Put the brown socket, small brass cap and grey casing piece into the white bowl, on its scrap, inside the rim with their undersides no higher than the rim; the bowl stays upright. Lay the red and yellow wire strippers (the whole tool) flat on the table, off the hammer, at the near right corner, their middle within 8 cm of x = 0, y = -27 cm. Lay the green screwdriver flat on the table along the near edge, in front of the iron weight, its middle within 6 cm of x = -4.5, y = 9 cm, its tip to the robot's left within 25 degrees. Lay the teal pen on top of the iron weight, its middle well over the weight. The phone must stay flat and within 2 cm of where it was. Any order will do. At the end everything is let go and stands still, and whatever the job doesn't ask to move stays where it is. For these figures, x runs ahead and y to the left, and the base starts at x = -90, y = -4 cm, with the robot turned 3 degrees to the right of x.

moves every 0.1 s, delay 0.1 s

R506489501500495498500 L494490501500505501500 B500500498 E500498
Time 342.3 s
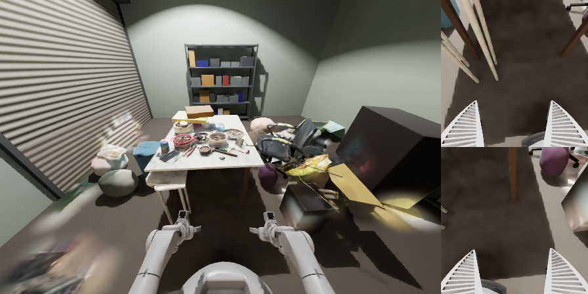C533 R561716344499587549600502499119e553609228 L453714345501587550600499500119e438609228 E500533

R513478502500490497500 L488479502499510503500
R522468502499486495500 L479469502499514505500
R526464501499483494500 L474463503499517506500
R529460503499482493500 L471460504500518507500
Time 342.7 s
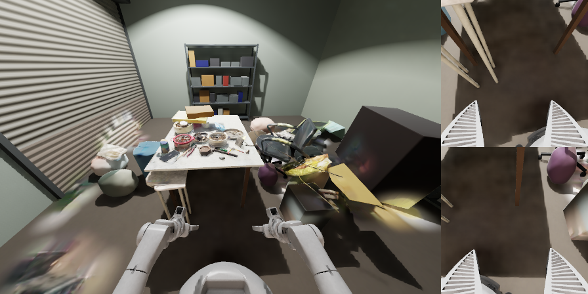C533 R566706345494588548599499514119e564610227 L449705345505587549599502486119e428607230 E500533

R529459505500482492500 L471460505500518507500
R527458505500482493500 L474460504499518507500
R525458504499481493500 L475459504499518507500
R523457504499481493500 L478458503499519507500
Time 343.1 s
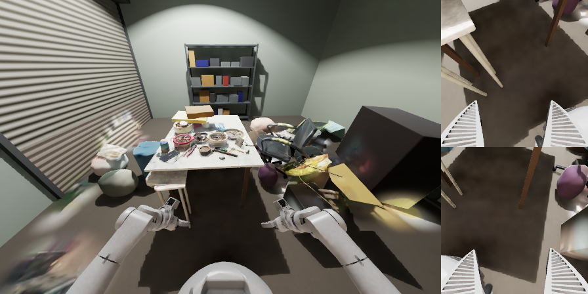C533 R575691346490589545592491538119e586606229 L439689347510588546592509462119e408597234 E500533

R520456505500481493500 L480458502499519507500
R515456504500482493500 L483457502499518507500
R513454505500482492500 L485457502500518507500
R508452505497492495484 L488458502497509505482
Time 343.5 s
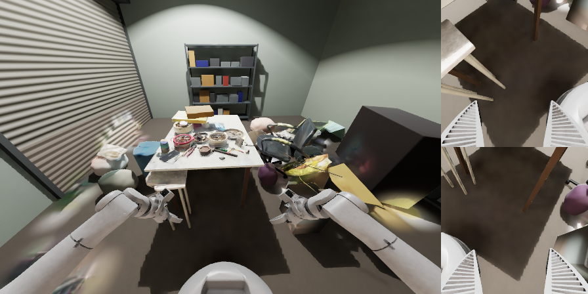C533 R582672348486590540578485561119e607594237 L434671347514590541578515440119e394580242 E500533

R505452504493502497484 L493461501494501503482
R501450503491508498475 L497461502493495502470
R505463505494506496483e544430556 L498474504497496501481
R508452503491510495493e539421566 L492468502495493503491e480425537
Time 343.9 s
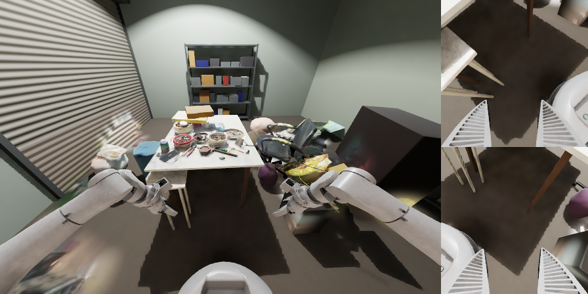C533 R579660348484593534575489565086e619583250 L434659347514593535576512436082e387567251 E500533

R507438502488514495485e531414574 L490458500492491503481e486416545
R506425502486517495483e523411578 L489447500490488504479e491411550
R512429504489516495478e518422563 L485451504493489504468e494424539
R513421506489518494489e512425560 L484441505492487504481e498426539
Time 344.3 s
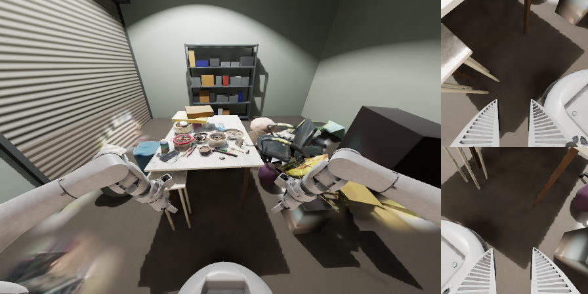C533 R572657345486596526578495563060e623572262 L437657344514595528577507437049e382553261 E500533

R517430508492515495495e509436544 L483449509495488504491e499442527
R511428509492515495500e503443543 L488443513496488503500e503447528
R510440515496512496500e502455530 L491452518499491502487e502463518
R508457517500507498500e502468518 L494464522502495501487e502477510
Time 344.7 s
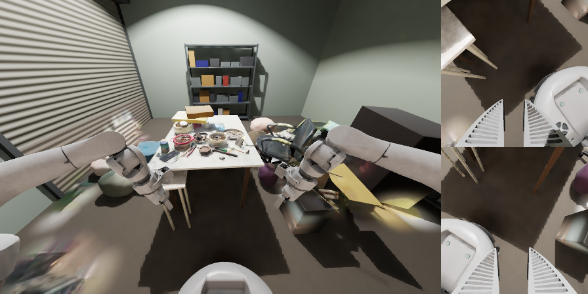C533 R573644342492599514585499553051e625559274 L435645341508598518584503445030e383537271 E500533

R506472523505503499500 L497481514502498501493
R502492509 L499491505
R500499502 L501495501
Re502490500 L501496500499499500500
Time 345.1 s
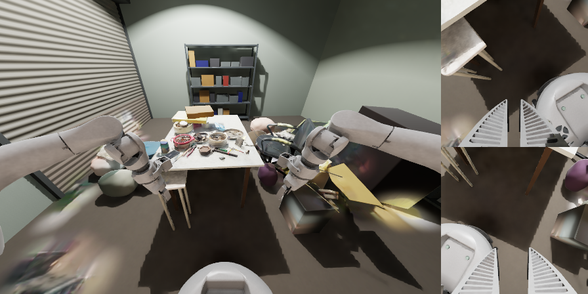C533 R575633348495598517586496550051e627549280 L435636346506598520586505449019e384530274 E500533

Re503487500 L501497499
R500492508 L501496501
R500498502 L501497499
R499502498 L501497499499500500500e501491503
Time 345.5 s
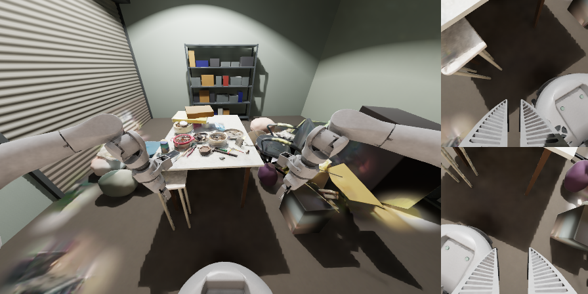C533 R575632349495598517587496550051e628547280 L435634346506598519586505450019e384529275 E500533

R499503496 L501498498e501490503
Re502488500 L501490507501499499500
Re502487500 L501493505
R500492508 L501497500
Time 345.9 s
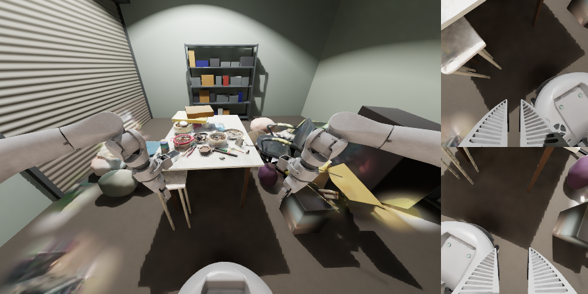C533 R575634347495599516587497550051e628545280 L435634346506598518586504450019e385527276 E500533

L501498498499499500500
R501503497 L501498498
R501503497 L501497501e501491503
L501498501e501491503
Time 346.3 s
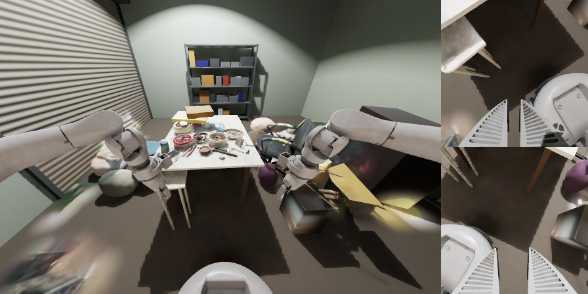C533 R575633348494598517587496550051e628544280 L436634344506598516587503450019e385526276 E500533

Re501493501 L500492508
Re501493501 L499496504
R499495504
hold
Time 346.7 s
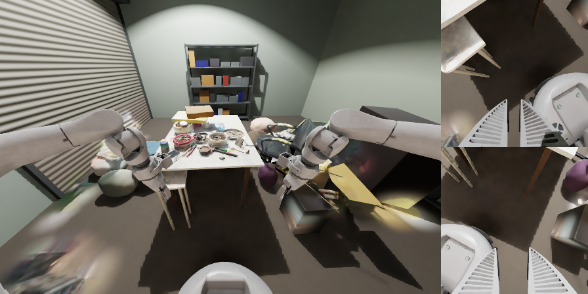C533 R575633348495598517587496550051e628542280 L436632345506598517587503450019e385524277 E500533

R500502498
R500502498
hold
hold
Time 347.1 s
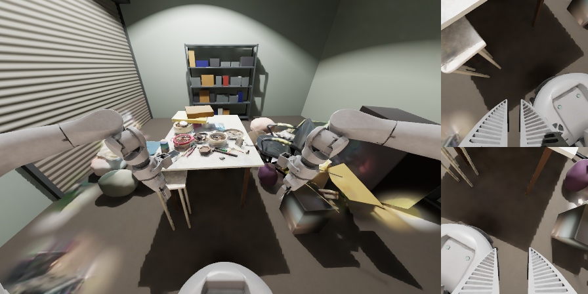C533 R575633348494598517587496550051e629542280 L436632345506598517587503451019e385524277 E500533

hold
hold
B505500500
B510501500
B515502500
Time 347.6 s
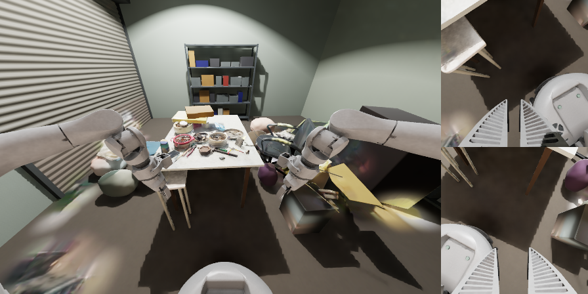C533 R575633348494598517587496550051e629542280 L436632346506598517587503451019e385524277 E500533

B519502500
B521502500
B521503499
B521503500
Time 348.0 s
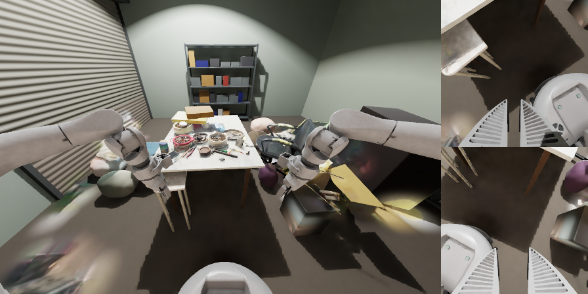C533 R573631351495598517587496549051e626540282 L433631349506598517587503450019e382522281 E500533

B521504500
B521504500
B522504500
B522504500
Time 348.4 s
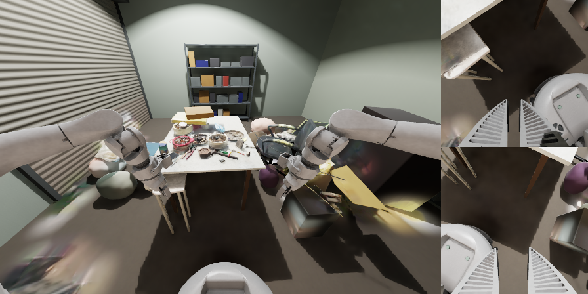C532 R577636353494598517586496550051e630545285 L437635350506598517587503451019e387527281 E500533

B522504500
B522504500
B522504500
B522504500
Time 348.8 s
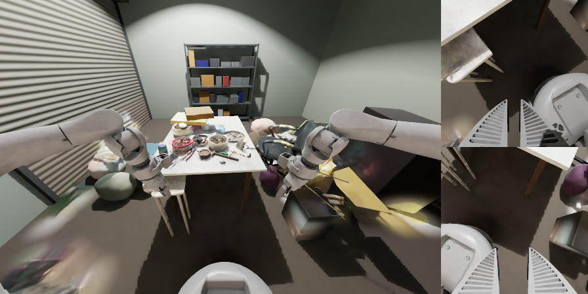C533 R574634349495598517587496550051e627543280 L435633347506598517587503450019e383525278 E500533

B522504500
B522504500
B521504500
B521504500
